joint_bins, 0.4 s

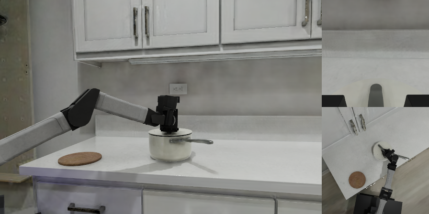R joints -6 156 136 9 -53 -7, 690 58 126, 67 73 -11, 73 -68 -2, 19. Camera 87 -686 283, 60 80 -5, 80 -60 -1

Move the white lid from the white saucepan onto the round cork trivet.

128 123 124 126 130 129 0
